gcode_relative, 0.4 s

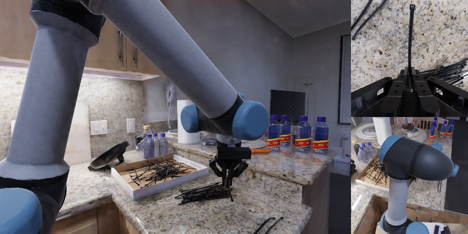R 554 3 102, 16 14 -98, -66 75 0, 4. Camera 44 -297 365, 68 73 -7, 73 -68 -2

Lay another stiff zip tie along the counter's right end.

G91 G1 X-7.0 Y-26.6 Z-4.7 A0.0 B0.1 C36.7 S0.0
